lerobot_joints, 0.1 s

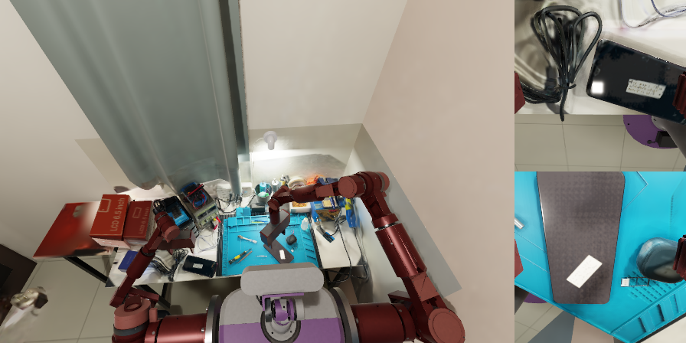R joints 19 104 117 73 -34 46 5, 423 -50 78, -3 -7 -100, 69 -72 3, 92. L joints 50 62 -59 -114 -54 129 -51, 378 407 108, 0 1 -100, 2 -100 -1, 92. Camera -100 40 1159, 68 -1 -74, -5 -100 -3
{"right_j1.pos": 19.4, "right_j2.pos": 104.1, "right_j3.pos": 116.8, "right_j4.pos": 73.1, "right_j5.pos": -34.0, "right_j6.pos": 46.2, "right_j7.pos": 5.4, "right_grip.pos": 100, "left_j1.pos": 49.6, "left_j2.pos": 62.3, "left_j3.pos": -59.0, "left_j4.pos": -114.1, "left_j5.pos": -53.7, "left_j6.pos": 128.5, "left_j7.pos": -51.0, "left_grip.pos": 100}

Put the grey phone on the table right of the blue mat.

{"right_j1.pos": 18.7, "right_j2.pos": 103.9, "right_j3.pos": 117.3, "right_j4.pos": 72.5, "right_j5.pos": -32.3, "right_j6.pos": 47.5, "right_j7.pos": 7.3, "right_grip.pos": 100, "left_j1.pos": 49.6, "left_j2.pos": 62.3, "left_j3.pos": -59.0, "left_j4.pos": -114.1, "left_j5.pos": -53.7, "left_j6.pos": 128.5, "left_j7.pos": -51.0, "left_grip.pos": 100}
